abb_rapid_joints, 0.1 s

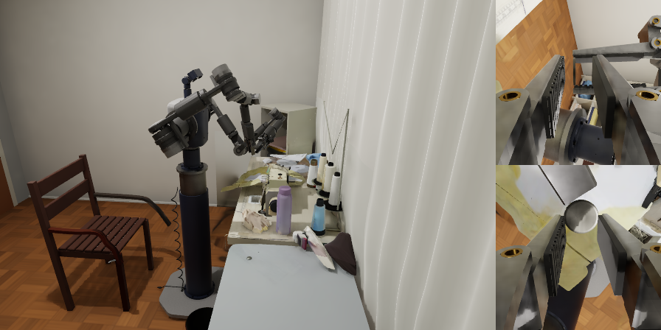R joints 30 93 -13 -86 117 60 51, 354 40 269, 11 30 -95, 57 -80 -19, 24. L joints -126 -101 96 -99 -82 120 -41, 383 69 274, -42 -83 -37, -17 -32 93, 21. Camera 531 -1772 849, -10 93 -34, 99 11 0
T_ROB_R: MoveAbsJ [30.3,93.3,-13.4,-86.3,117.2,60.5,50.6], vmax, fine, tool0;
T_ROB_R: g_MoveTo 24.0;
T_ROB_L: MoveAbsJ [-125.9,-101.2,96.4,-99.4,-81.5,119.6,-41.5], vmax, fine, tool0;
T_ROB_L: g_MoveTo 20.8;

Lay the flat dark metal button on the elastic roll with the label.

T_ROB_R: g_MoveTo 18.7;
T_ROB_L: MoveAbsJ [-125.3,-99.0,99.0,-100.4,-82.7,117.5,-42.2], vmax, fine, tool0;
T_ROB_L: g_MoveTo 22.1;
